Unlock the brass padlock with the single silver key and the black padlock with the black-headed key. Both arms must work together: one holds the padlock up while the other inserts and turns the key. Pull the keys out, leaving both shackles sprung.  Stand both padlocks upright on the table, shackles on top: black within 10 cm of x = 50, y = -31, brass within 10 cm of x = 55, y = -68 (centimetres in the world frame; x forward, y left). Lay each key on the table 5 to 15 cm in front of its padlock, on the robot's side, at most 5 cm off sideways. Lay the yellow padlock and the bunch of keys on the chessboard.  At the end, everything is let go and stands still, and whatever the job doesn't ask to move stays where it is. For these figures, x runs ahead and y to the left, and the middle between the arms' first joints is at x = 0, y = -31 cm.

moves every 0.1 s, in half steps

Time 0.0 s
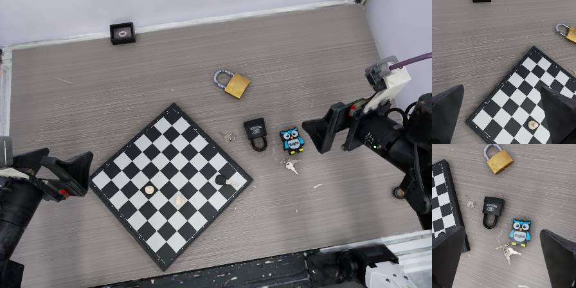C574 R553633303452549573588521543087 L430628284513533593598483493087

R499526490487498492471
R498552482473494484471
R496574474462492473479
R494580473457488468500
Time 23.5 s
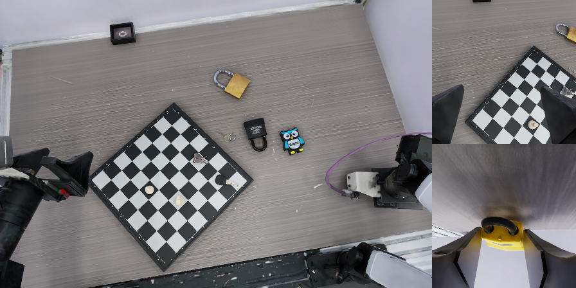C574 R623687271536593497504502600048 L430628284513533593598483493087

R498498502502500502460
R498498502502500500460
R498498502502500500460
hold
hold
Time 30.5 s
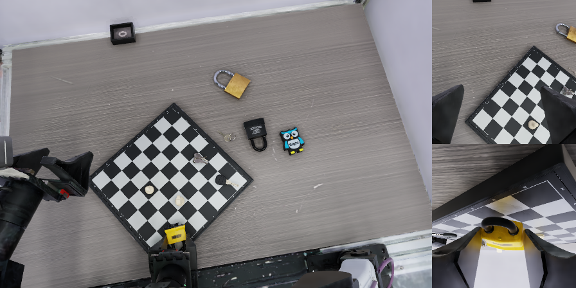C574 R477678240499594533400501494048 L430628284513533593598483493087

R480514499508494501490
R480516499508494501490
R482512501506494501490
R486508500508494499490
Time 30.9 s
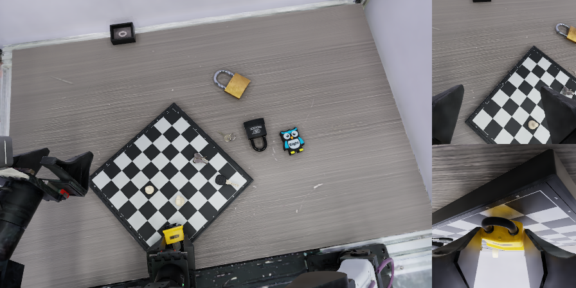C574 R475680240498594533400500493048 L430628284513533593598483493087

R490506501508496499490
R494504501508496497490
R494504501508496497490
R494502501508496497490
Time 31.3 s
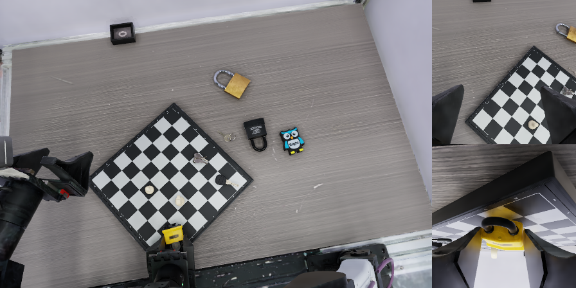C574 R475681240498594534400501492048 L430628284513533593598483493087

R494502501506496499490
R494500501
R496498501
hold
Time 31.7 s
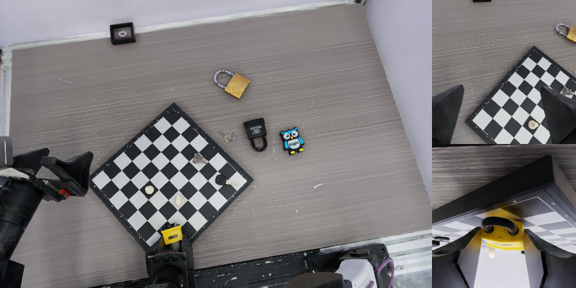C574 R474681240498593536400501491048 L430628284513533593598483493087

hold
R498498500500500500529
R498498500500500500529
R498498500500500500527
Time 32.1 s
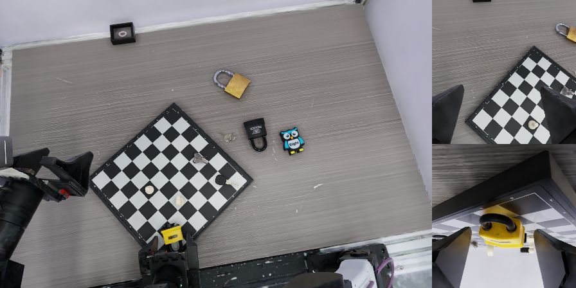C574 R474680240497593537400501490075 L430628284513533593598483493087

R502504498
R504506497
R504508497
R504508497
R504506497
R504506497
R504506497
R504504497
R504504497
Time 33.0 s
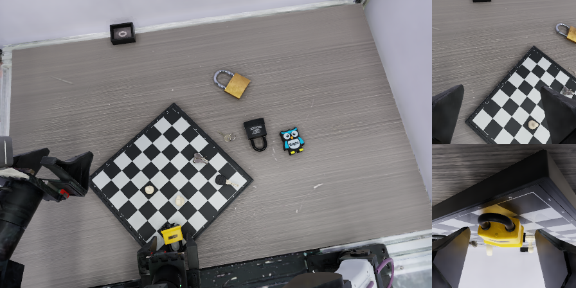C574 R474680240497593537400501490076 L430628284513533593598483493087

R504504497
R504504499
hold
hold
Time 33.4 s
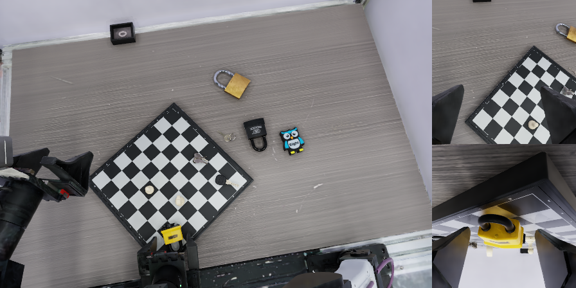C574 R474680240497593536400501490076 L430628284513533593598483493087

hold
R504502501
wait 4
R498472502
R499444506
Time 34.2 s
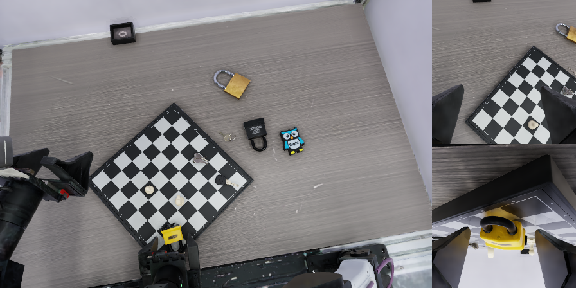C574 R474681240498593536400502490076 L430628284513533593598483493087

R494414515497510506500
R489386526494520513500
R491380536487532520500
R500386544483544523500
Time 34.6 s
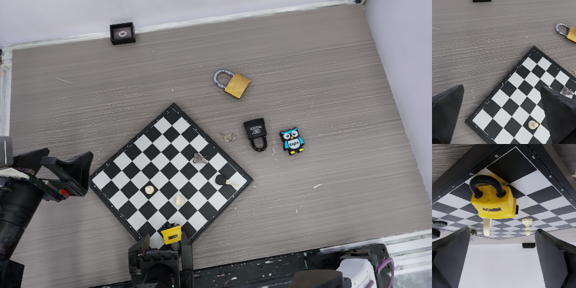C574 R471670242496594533400497497076 L430628284513533593598483493087

R509398549479550525482
R511402549480552527482
R511408549478554529487
R511408551478554531500
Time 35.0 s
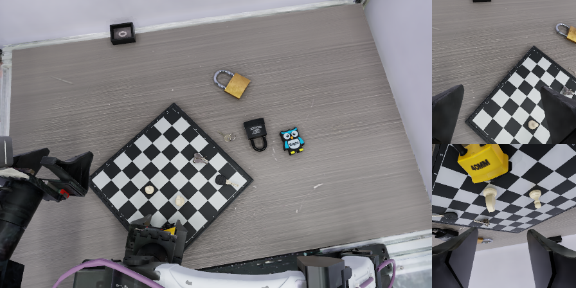C574 R471660251494596526403488520058 L430628284513533593598483493087

R512412555478554533500
R512418559478554531500
R515422563478554533500
R515424565479554535500
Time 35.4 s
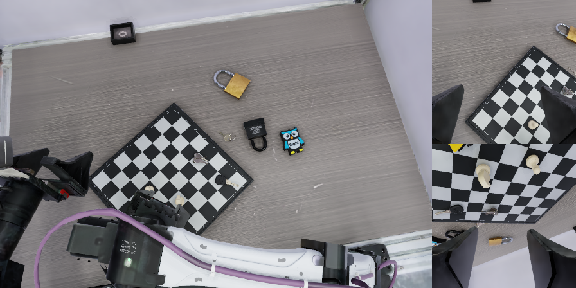C574 R472653260489597520411481542058 L430628284513533593598483493087

R519436566477554536500
R521438566477552536500
R521436566479552539500
R520432568482552543500
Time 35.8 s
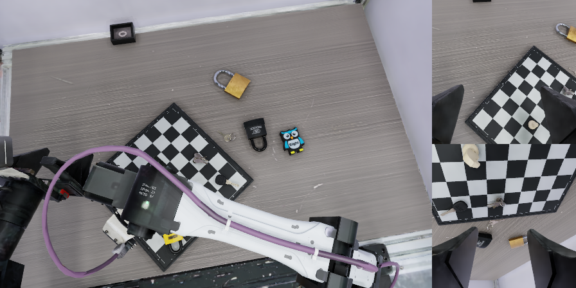C574 R477650274485598514429479567058 L430628284513533593598483493087

R522434568482552547500
R524442569483552549500
R528458567482550547500
R526468567484550547500
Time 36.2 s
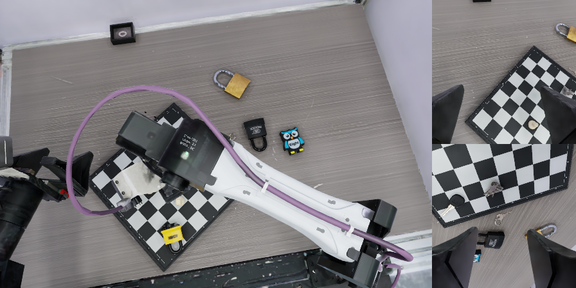C574 R485648285474596511451478584058 L430628284513533593598483493087

R523476565485548549500
R521480566487548550500
R523484565487548552500
R521486566489548554500
